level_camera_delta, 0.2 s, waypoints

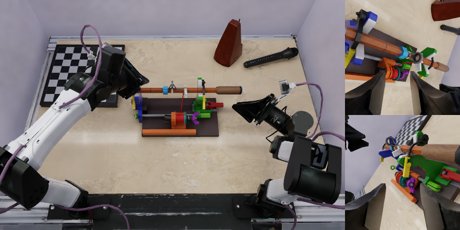R 210 778 457, -75 -7 66, 42 72 55, 50. L -110 725 505, 27 69 68, 71 -62 34, 35. Camera 957, -1 88 48, 100 1 0

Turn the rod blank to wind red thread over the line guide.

R506502510483501516499 L475510498485502472501
